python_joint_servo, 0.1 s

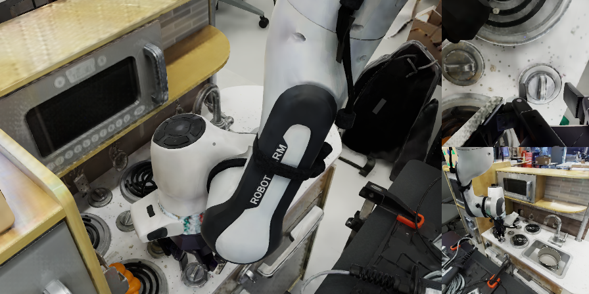R joints -1 56 11 -110 -32 162 -72, 542 132 94, -2 -1 -100, -95 -31 2, 47. Camera 241 400 804, 47 -53 -70, -75 -67 0
arm.servo_j([-0.013, 0.975, 0.186, -1.922, -0.553, 2.824, -1.262])
arm.gripper.move(0.047)

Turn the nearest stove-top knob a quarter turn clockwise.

arm.servo_j([-0.005, 0.975, 0.174, -1.927, -0.555, 2.851, -1.241])
arm.gripper.move(0.007)
